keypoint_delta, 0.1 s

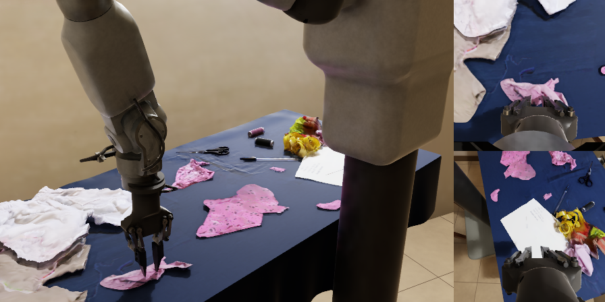R 370 474 1420, -33 93 -19, -50 0 87, 23. L -142 608 882, 0 100 -1, 81 0 59, 25. Camera 625, 0 39 92, 100 0 0

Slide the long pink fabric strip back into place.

R500500500498500504503500496 L508501502502500504497500495
